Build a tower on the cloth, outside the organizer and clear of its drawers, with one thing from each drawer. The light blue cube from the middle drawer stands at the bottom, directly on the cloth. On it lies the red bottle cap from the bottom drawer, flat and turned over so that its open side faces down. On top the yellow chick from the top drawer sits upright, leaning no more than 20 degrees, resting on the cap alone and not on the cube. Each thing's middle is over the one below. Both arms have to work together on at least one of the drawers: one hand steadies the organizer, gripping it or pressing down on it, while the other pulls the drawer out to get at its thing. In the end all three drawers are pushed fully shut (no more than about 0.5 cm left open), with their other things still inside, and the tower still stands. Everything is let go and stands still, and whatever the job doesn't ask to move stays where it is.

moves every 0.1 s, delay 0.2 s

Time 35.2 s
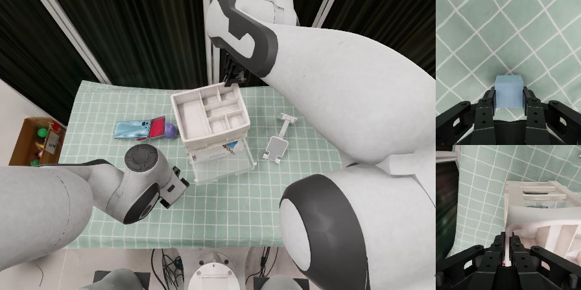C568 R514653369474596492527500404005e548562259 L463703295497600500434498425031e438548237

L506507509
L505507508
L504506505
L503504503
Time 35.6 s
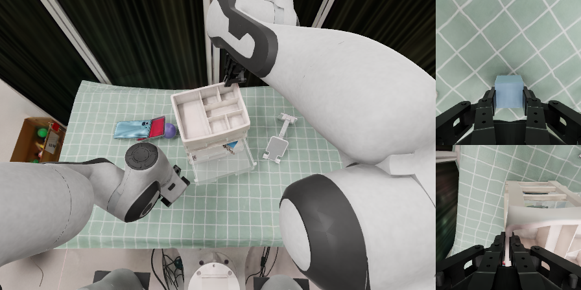C568 R514653369474596492527500404005e548562259 L464704296498600500435499424031e437548239

L501502501
hold
L499497499
L499497499
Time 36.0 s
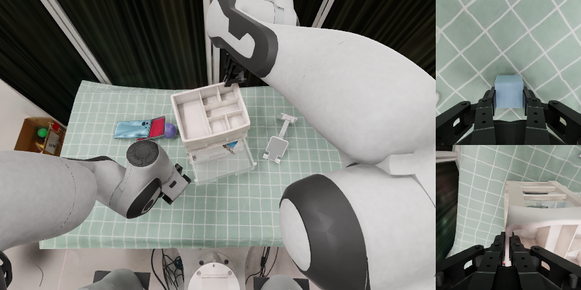C568 R514653369474596492527500404005e548562259 L465706298500600499435499424031e437550242

L499497499
L499497499
L499497499
L498497499
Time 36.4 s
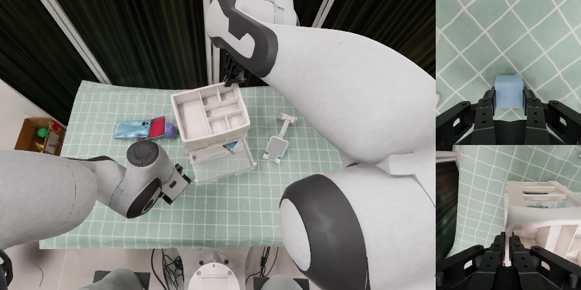C568 R514653369474596492527500404005e548562259 L465706298500600499434499425031e437550243

L498497499
L498497499
L498497499
L498498498
L498499497
L498500497
L499500497
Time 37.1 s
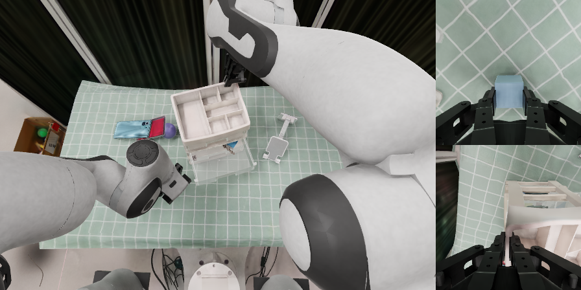C568 R514653369474596492527500404005e548562259 L465705298500600500434500425031e437549242

hold
hold
hold
hold
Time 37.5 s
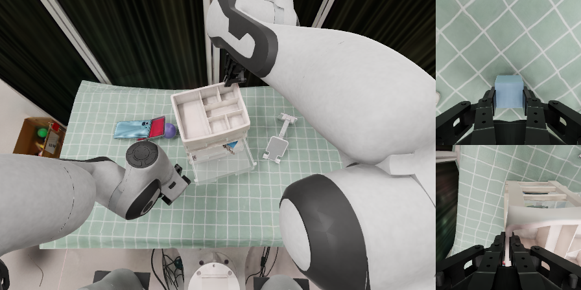C568 R514653369474596492527500404005e548562259 L465705297500600500434500425031e437549241

L500502500500499500531
L500503500500499500531
L500504500500499500531
L500504501500499500523
L500504501500499500510
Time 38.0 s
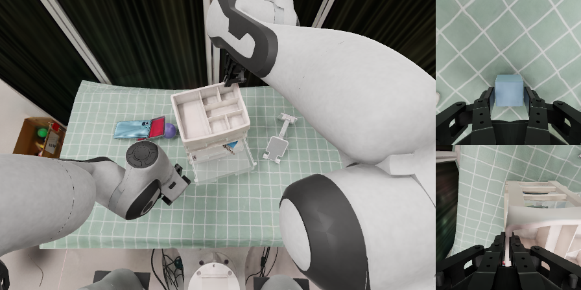C568 R514653369474596492527500404005e548562259 L465705297500600500434499425045e437549241

L500504501
L500499501
L500494501
L500479501500501501500
L500464500500503502500
L500445499501508505460
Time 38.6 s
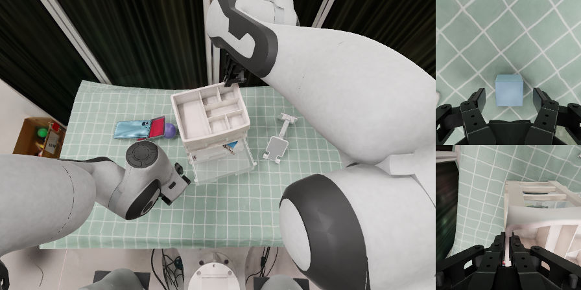C568 R514653369474596492527500404005e548562259 L465705297500600500434500425062e437549239

L500431499502512508460
L509425496503515510460
L520424492503517511474
L534440487502517510490
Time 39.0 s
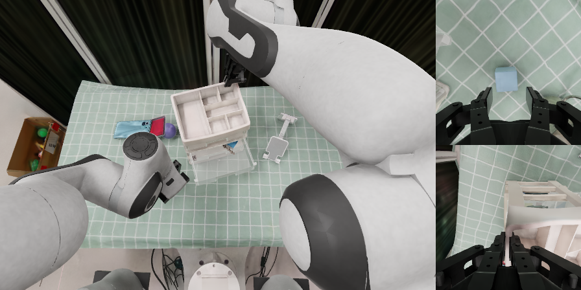C568 R514653369474596492527500404005e548562259 L463692297494600499429495430037e439546224

L542456484501516508500
L544472483500514507500
L546486483499512506500
L548495484499511507500
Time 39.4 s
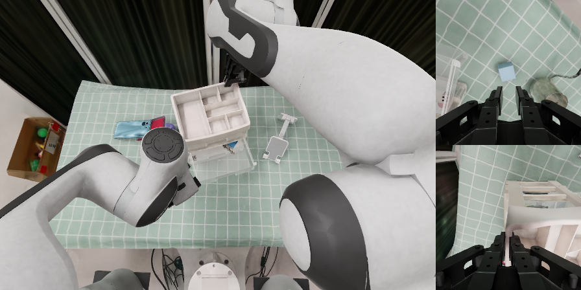C568 R514653369474596492527500404005e548562259 L471674294483598505419489443019e440547202

L550499484499511507500
L552508485499511508500
L553516487498511508500
L552522488498510507500
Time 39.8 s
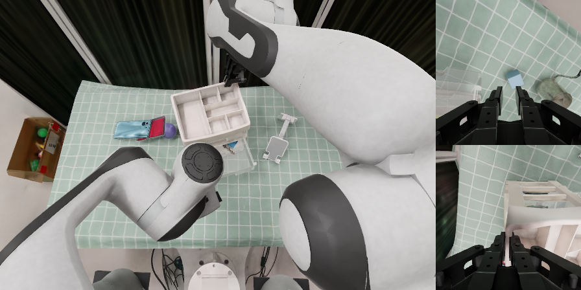C568 R514653369474596492527500404005e548562259 L482671289476597509413483454019e441547200

L547533494497510507500
L541541501496511507500
L533539505495508505500
L526537513495506503500
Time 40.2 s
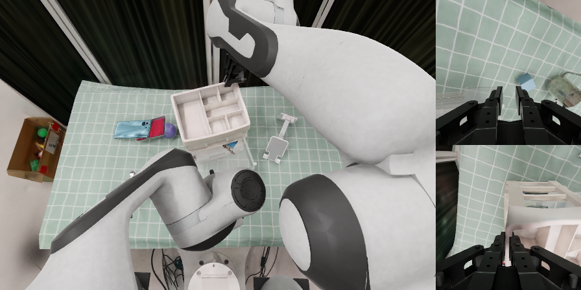C568 R514653369474596492527500404005e548562259 L493676286468593517409475466019e444547209

L519532521496505502500
L512523528499503502500
L507515531502501502500
L503510536506501502500
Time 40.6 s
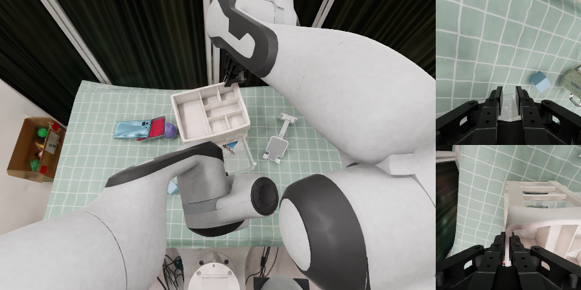C568 R514653369474596492527500404005e548562259 L497685289464591519408469475019e446548228

L500507540509501502500
L498506543511502502500
L498507542512502502500
L501507534509502502500
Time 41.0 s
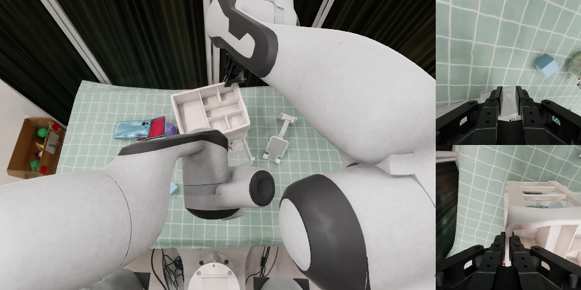C568 R514653369474596492527500404005e548562259 L495687300462589527408468477019e446549237

L503508528507501501500
L505508525505500501500
L506508523505500501500
L507508519504500500500
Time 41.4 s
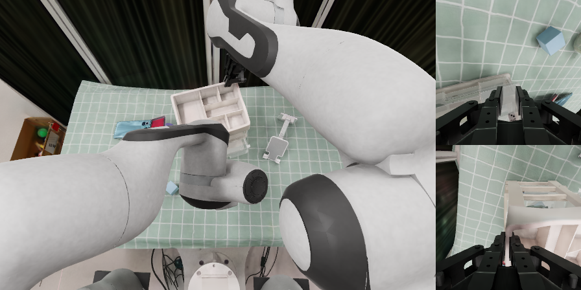C568 R514653369474596492527500404005e548562259 L492687310461584537408468476019e445551241

L507508516
L508508514
L508508513
L508508514
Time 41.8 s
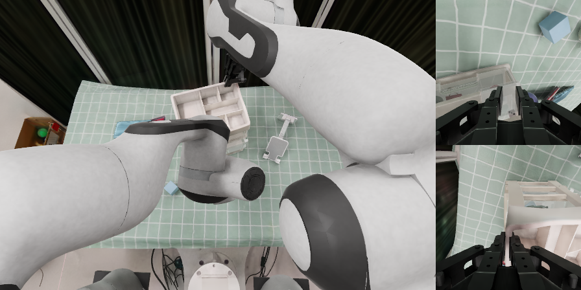C568 R514653369474596492527500404005e548562259 L491687315461583541408468476019e445551244

L508509512
L508509512
L508509512
L508509510
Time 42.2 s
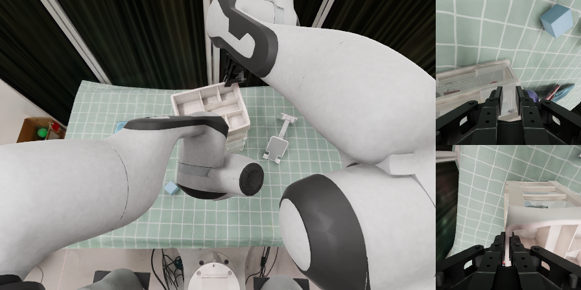C568 R514653369474596492527500404005e548562259 L490687317461582541408468476019e445552245

L509509508
L509509506
L509509505
L509509505
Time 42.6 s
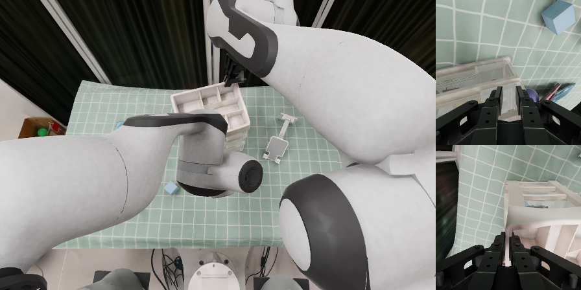C568 R514653369474596492527500404005e548562259 L490687319461582541408469475019e445552246

L509509505
L508508504
L506507503
L504504501
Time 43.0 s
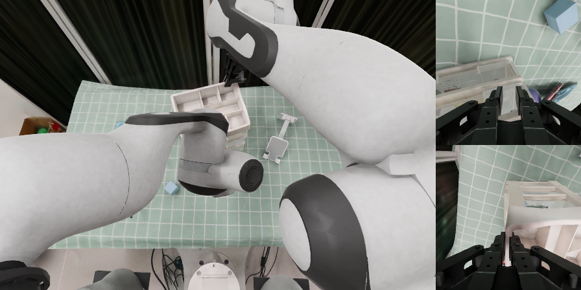C568 R514653369473596492527500404005e548562259 L491688319461582541408469476019e445553247

hold
hold
L498497500
L498496500
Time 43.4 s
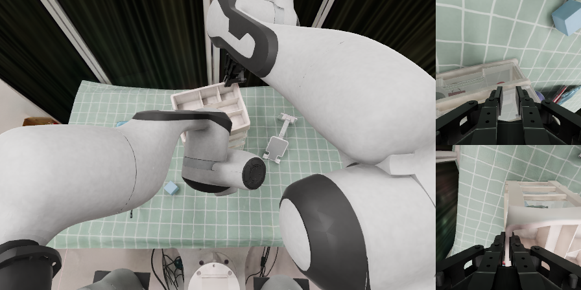C568 R514653369473596492527500404005e548562259 L493690320461583540408469476019e446554250

L498496500
L498496500
L498496500
L498496500
L498496500
L498496500
L499496496
L500496493
L504499484502500498500
L509503475503500496500
L518514470506501491508
L526524470508502486508
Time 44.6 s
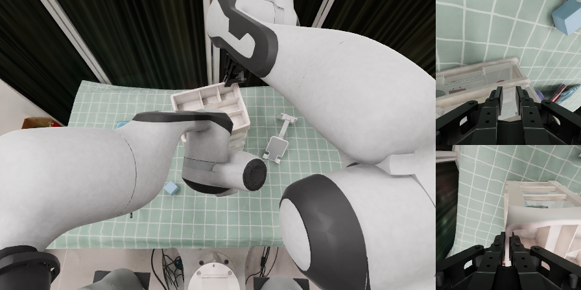C568 R514653369473596492527500404005e548562259 L493689319461582542408470474019e446554249

L530534478509502483507
L529539486507501483500
L525540493503500486500
L521540500500500489500
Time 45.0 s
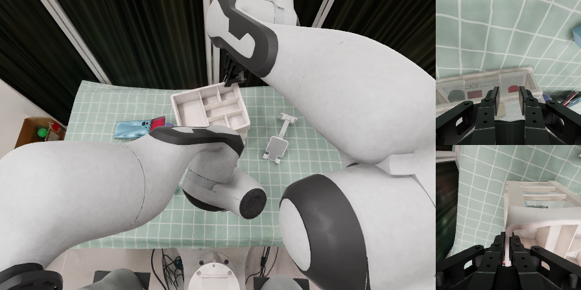C568 R514653369473596492527500404005e548562259 L500692314472580553405485474027e448554248

L518537505498500491500
L517532509498500492500
L515528507497500494500
L512523506496500495500
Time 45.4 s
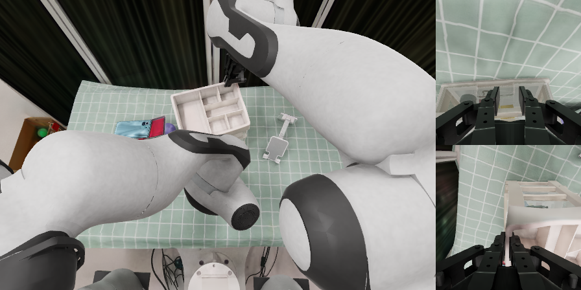C568 R514653369473596492527500404005e548562259 L504699315480579558404496474027e450557254

L510520505496500496500
L508518505496500497500
L507517505496500497500
L507517503496500498500
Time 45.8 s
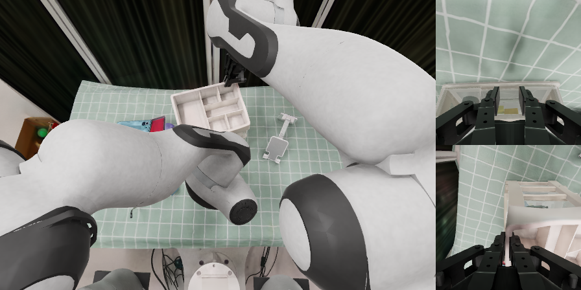C568 R514653369473596492527500404005e548562259 L505702318482579559404498473027e450560258

L507517502496501498500
L506517502496501498500
L506517500495501498500
L507516498495501498500
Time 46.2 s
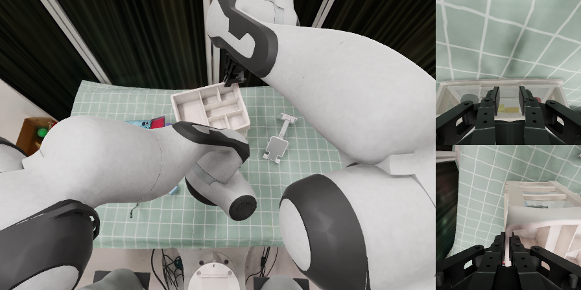C568 R514653369473596492527500404005e548562259 L505702320482578559404499473027e450561259

L507516497495501498500
L507516496495501498500
L507516496495501498500
L507515496495501498500
L506514497496501498500
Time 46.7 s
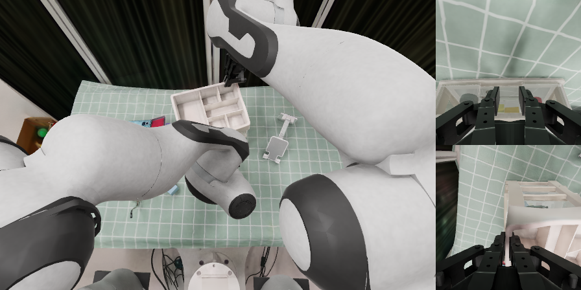C568 R514653369473596492527500404005e548562259 L505703321482579559404499473027e450561260

L504510499
L502506500
hold
L500498500
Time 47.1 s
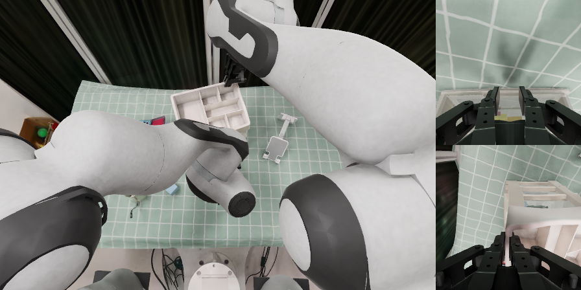C568 R514653369473596492527500404005e548562259 L507707320484581556404500473027e451563263

L499496500
L499496500
L498496500
L498496500
L498496500
L498496500
L499496500
L499496499
L499497498
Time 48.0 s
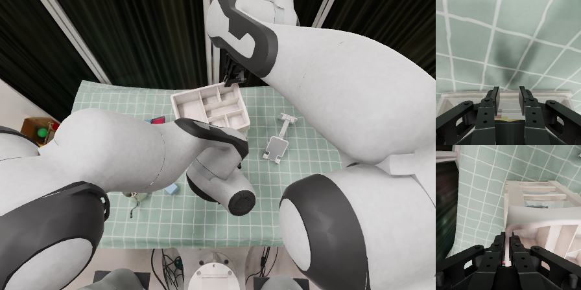C568 R514653369473596492527500404005e548562259 L507707321484581556404500473027e451564264

L499499498
L498500497
L498501497
L498500498
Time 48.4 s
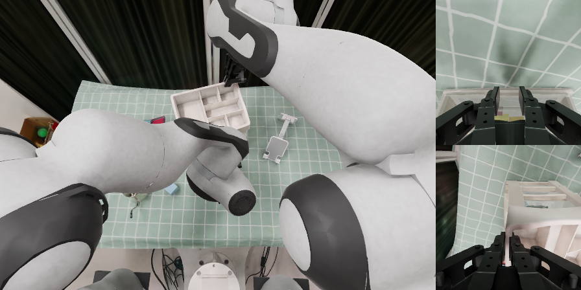C568 R514653369473596492527500404005e548562259 L507706321485581556404500473027e450563263

L498500499
hold
hold
hold
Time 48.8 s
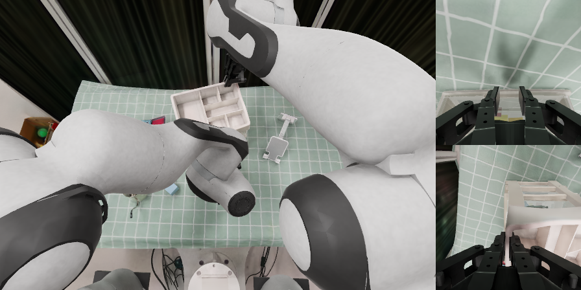C568 R514653369473596492527500404005e548562259 L507707320485581556404500474027e450563263

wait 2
L500500501
L500501503
L499502507
L498502509
L498503510
L499503512
L501504513
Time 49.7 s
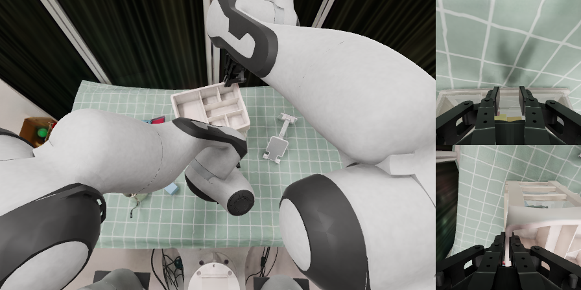C568 R514653369473596492527500404005e548562259 L506707321484581556404499473027e450563263

L502504514
L503505514
L503506513
L504507511
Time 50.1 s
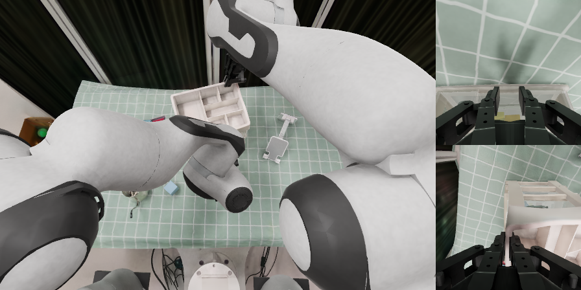C568 R513653369473596492527500404005e548562259 L504706323483581556404499473027e449563263

L505507508
L505507507
L505507507
L505507507
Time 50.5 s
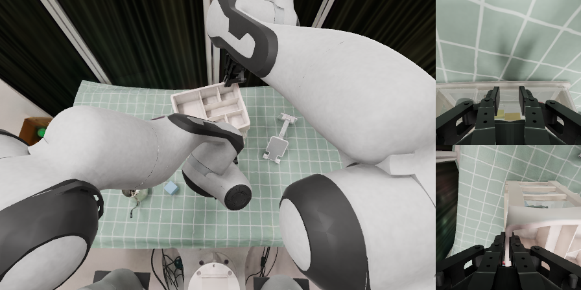C568 R513653369473596492527500404005e548562259 L504706324484581557404499473027e449563263

L505507506
L505507506
L504505505
L503503503
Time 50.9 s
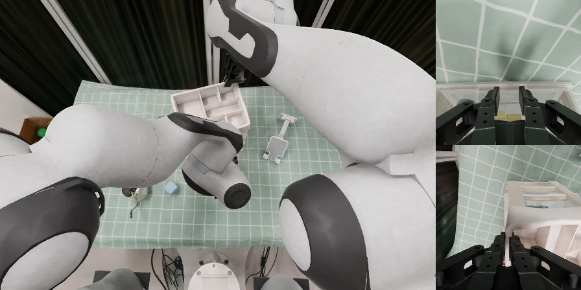C568 R513653369473596492527500404005e548562259 L504707325484581556404500474027e449564264

hold
L501499499
L500498498
L499497497
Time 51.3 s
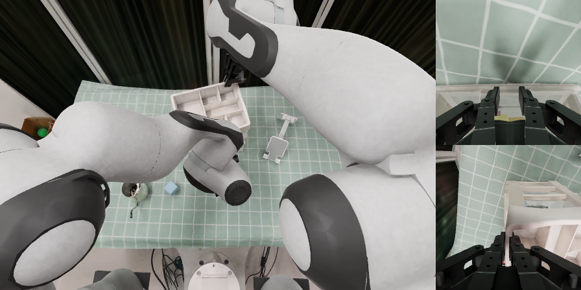C568 R513653369473596492527500404005e548562259 L505708326485582556404500474027e449565266

L498498498
L498498498
L497498498
L497498498
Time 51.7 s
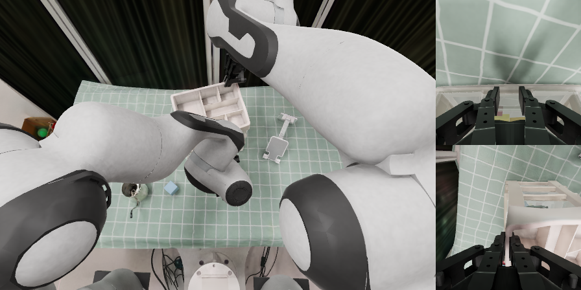C568 R513653369473596492527500404005e548562259 L506708326485581556403500474027e450565266

L497498498
L497498498
L497498498
L497498498
L498498498
L498497499
L499497499
L500498499
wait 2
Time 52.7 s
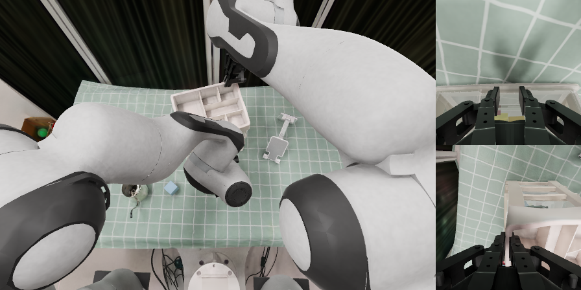C568 R513653369473596492527500404005e548562259 L505708326484581556403499474027e450565266

hold
hold
L500500500500499500538
L500500500500499500538
L500500500500499500537
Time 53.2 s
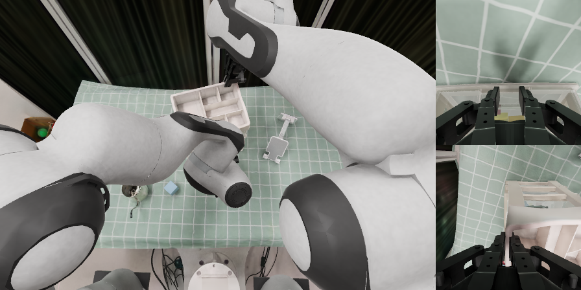C568 R513653369473596492527500404005e548562259 L505708326484581556403499474027e450565265

L499501501500499500524
R503500502 L498501501500499500512
R504500503 L499500502500500500512
R505500503 L499500502500500500512
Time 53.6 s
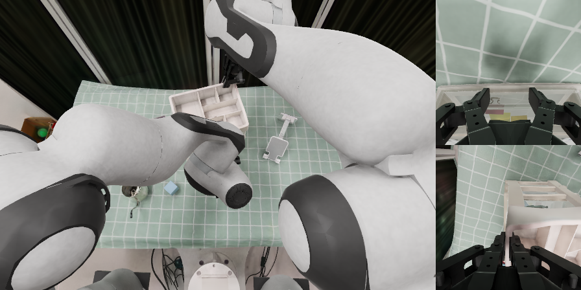C568 R512653368473596491528499404005e548562259 L505708325484581557403500474053e450565265

R505500503 L499500502500500500512
R504500503 L499500502500500500512
R504500503 L499500502500500500512
R504500503 L499500502500500500512
R504500503 L499500502500500500512
R504500503 L499500502500500500512
R504500503 L499500502500500500512
R504500503 L499500502500500500512
R504500503 L499500502500500500512
R504500503 L499500502500500500512
R504500503 L499500502500500500512
R504500503 L500501497500500500512
R504500503 L501503491500500500512
R504500503 L503503483500500500512
R504500503 L506503474500500500512
R504500503 L510502460500500500512
R504500503 L513502447500500500512
R504500503 L512502451499500500511
R504500503 L513502447499500500511
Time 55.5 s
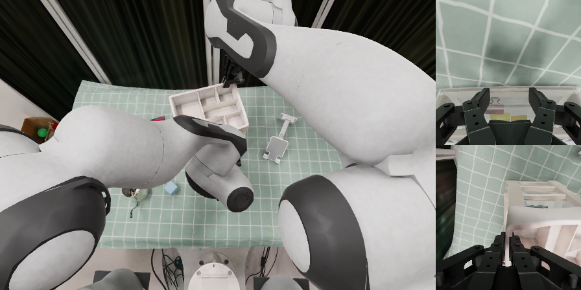C568 R512653368473596491528499404005e548562259 L506708322484581557404500474053e451564264

R504500503 L513502446499500500511
R504500503 L510502456499500500511
R504500503 L510502457499500500511
R503500503 L509502458499500500511
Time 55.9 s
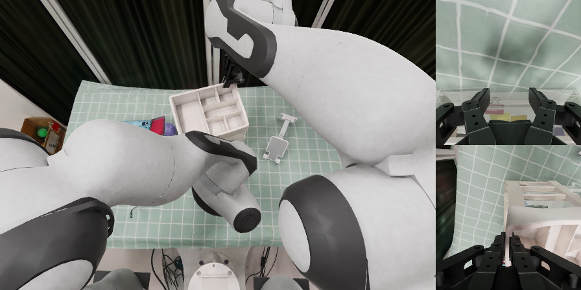C568 R512653368473596491528499404005e548562259 L510708311484581557404499474054e453563261

R503500503 L506502466499499500511
R502500503 L506502467499499499511
R502500503 L506502468499500499511
R502500503 L504502473499500499511
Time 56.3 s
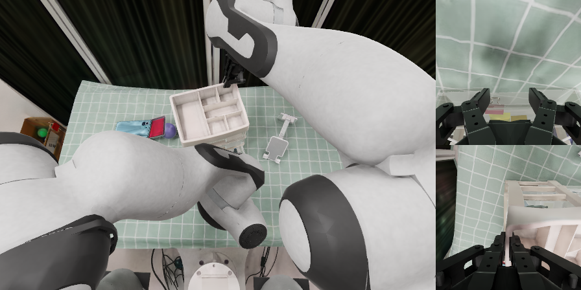C568 R513653368473596491528499404005e548562259 L512708303484581557403499474054e455562258

R502500503 L504502474499499500511
R502500503 L503501475499499500511
R502500503 L503501475499499500481
R502500503 L503500476499500500481
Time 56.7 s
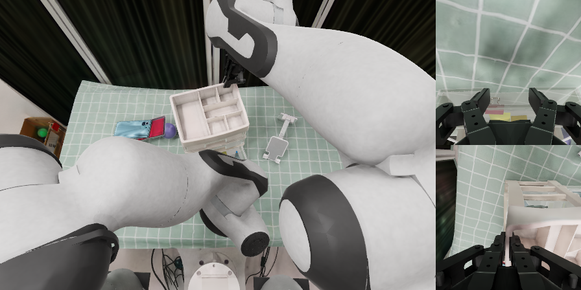C568 R513653368473596491527499404005e548562259 L513708299484581557403499474054e456561257

R502500503 L503499476499500500481
R502500502 L503498476499500500488
R501500502 L503497478
L504497479
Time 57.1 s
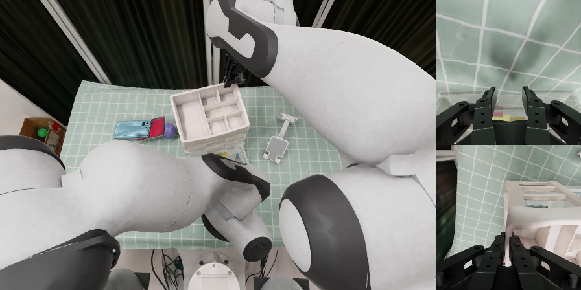C568 R513653369473596492527499404005e548562259 L514708296484581556404499473035e457561257

L500500500
L500500500
hold
L503501497
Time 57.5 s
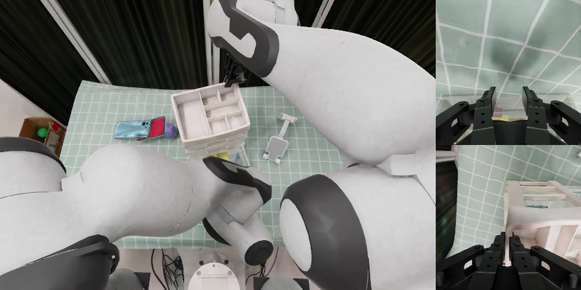C568 R514653369473596492527499404005e548562259 L514708295483581556404499473035e457561256

L505500494
L506500494
L506500494
L507500491
L508500488
L509497482
L509495476
